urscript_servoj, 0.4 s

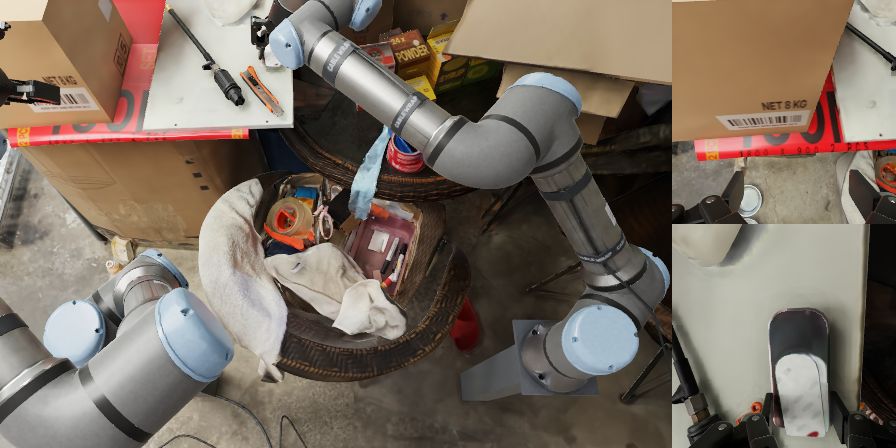R joints -41 -141 -35 -77 106 46, 631 155 263, -2 38 -92, 8 -92 -39, 50. L joints -44 -53 -111 -85 70 42, 373 538 438, 48 0 -88, -1 -100 -1, 88. Camera -170 -14 1137, 40 2 -92, 1 -100 -1
servoj([-0.7140, -2.4679, -0.6123, -1.3423, 1.8441, 0.8060]) # right
rq_move(108) # right
servoj([-0.7765, -0.9203, -1.9460, -1.4820, 1.2243, 0.7327]) # left
rq_move(0) # left

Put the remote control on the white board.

servoj([-0.7148, -2.4645, -0.6181, -1.3391, 1.8445, 0.8051]) # right
rq_move(75) # right
